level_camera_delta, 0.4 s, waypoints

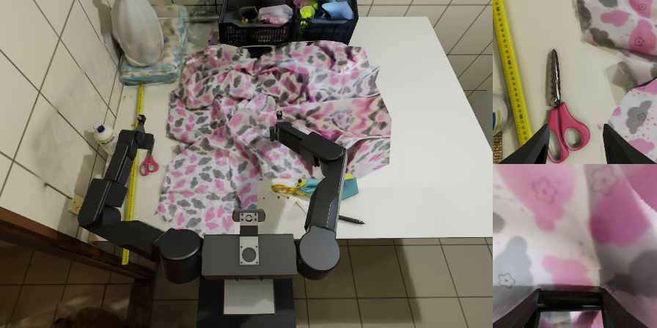R 167 1194 783, -2 94 34, 100 0 5, 48. L -438 1064 665, 5 90 43, 99 0 -12, 46. Camera 1210, 0 89 46, 100 0 0

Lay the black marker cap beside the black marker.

R502486500500500500456 L500500500500500500501
